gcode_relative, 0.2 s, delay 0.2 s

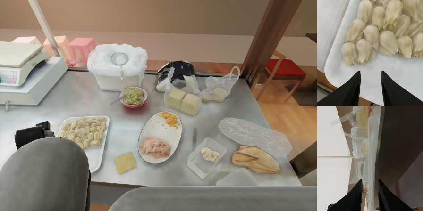R 225 -285 6, 91 41 0, -1 0 -100, 20. L 382 476 90, 37 19 -91, 46 -89 0, 27. Base. Camera 65 61 681, 71 0 -71, 0 -100 0

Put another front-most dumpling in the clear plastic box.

T1 G91 G1 X0.0 Y0.0 Z0.0 A0.0 B0.0 C0.0 S21.8
T2 G91 G1 X0.4 Y9.4 Z-13.6 A-0.2 B0.2 C0.5 S28.1
